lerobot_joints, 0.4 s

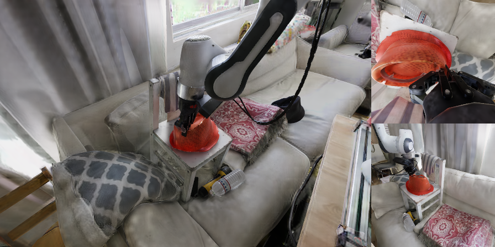R joints -20 43 32 -114 -29 155 23, 599 175 394, 7 17 -98, -12 98 17, 9. Camera 272 534 900, 48 -54 -69, -78 -62 -6
{"j1.pos": -19.7, "j2.pos": 43.2, "j3.pos": 32.1, "j4.pos": -114.4, "j5.pos": -29.2, "j6.pos": 154.8, "j7.pos": 23.3, "grip.pos": 10}

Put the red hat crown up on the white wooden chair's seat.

{"j1.pos": -19.7, "j2.pos": 43.2, "j3.pos": 32.1, "j4.pos": -114.4, "j5.pos": -29.3, "j6.pos": 154.8, "j7.pos": 23.5, "grip.pos": 28}
